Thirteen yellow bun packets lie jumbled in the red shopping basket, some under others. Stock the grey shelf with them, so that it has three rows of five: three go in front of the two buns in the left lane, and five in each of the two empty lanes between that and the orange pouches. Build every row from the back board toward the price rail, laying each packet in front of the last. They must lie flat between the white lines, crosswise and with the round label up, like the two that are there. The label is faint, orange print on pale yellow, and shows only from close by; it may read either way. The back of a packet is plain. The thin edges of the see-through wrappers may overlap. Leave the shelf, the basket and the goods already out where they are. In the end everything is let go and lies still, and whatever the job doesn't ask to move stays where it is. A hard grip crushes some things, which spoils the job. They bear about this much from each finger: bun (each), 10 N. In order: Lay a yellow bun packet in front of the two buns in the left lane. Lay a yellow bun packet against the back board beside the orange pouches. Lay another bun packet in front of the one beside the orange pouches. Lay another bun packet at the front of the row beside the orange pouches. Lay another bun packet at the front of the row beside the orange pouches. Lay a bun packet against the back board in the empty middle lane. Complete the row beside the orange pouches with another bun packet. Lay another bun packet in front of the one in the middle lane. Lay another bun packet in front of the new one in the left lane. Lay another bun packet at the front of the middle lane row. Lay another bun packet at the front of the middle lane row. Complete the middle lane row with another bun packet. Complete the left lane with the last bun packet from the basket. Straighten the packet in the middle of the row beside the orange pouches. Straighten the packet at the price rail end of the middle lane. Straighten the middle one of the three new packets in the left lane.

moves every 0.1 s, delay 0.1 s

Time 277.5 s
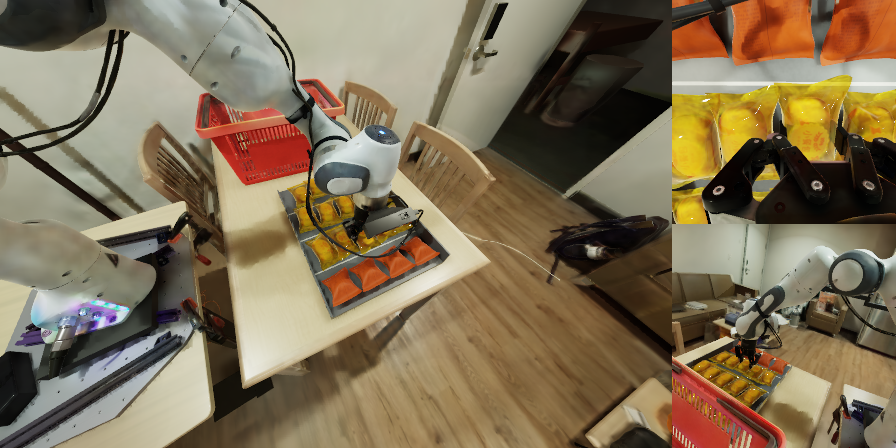C553 R521643346500600500410500455053e429506328

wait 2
R500494500
R500489500
R496489507
R493489513
R493492513
R493495512
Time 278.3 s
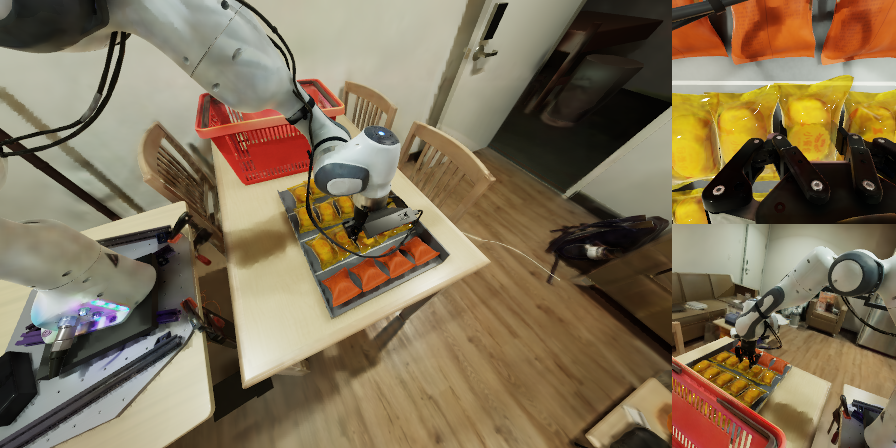C553 R521644347500600500411500455053e429506328

R495495508
R496494504
R497494503499501500506
R497494503499501500506
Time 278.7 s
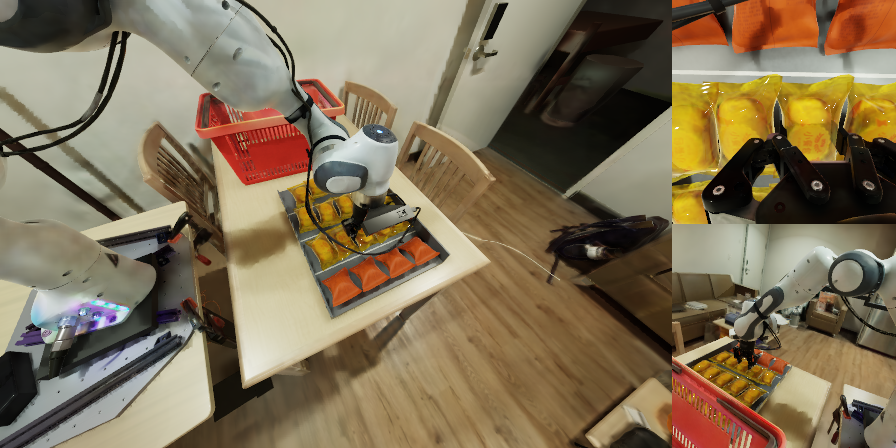C553 R520644349500600500411500454054e429507329

R497494503
R498492502
R499491501
R499491500
